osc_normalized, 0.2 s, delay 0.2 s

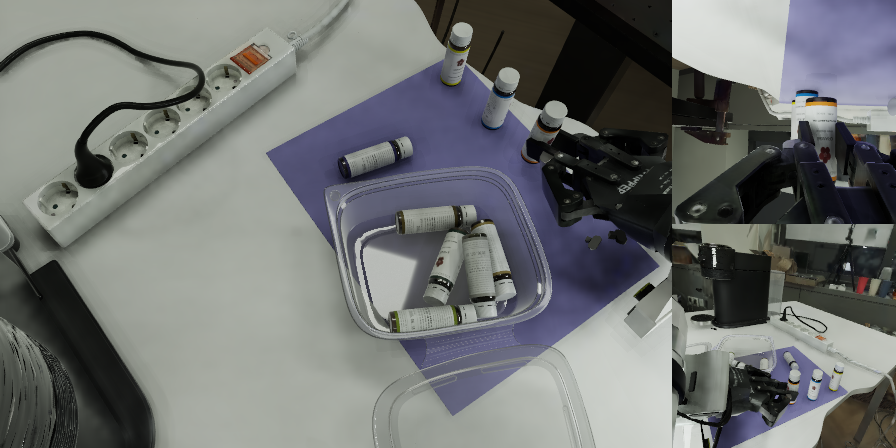R 367 42 48, -12 -90 -41, 99 -12 -1, 21. Camera 756 163 555, -30 -34 -89, -75 66 0

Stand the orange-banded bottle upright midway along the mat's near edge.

[-0.001, -0.001, -0.010, 0.000, 0.000, 0.000, 1.00]
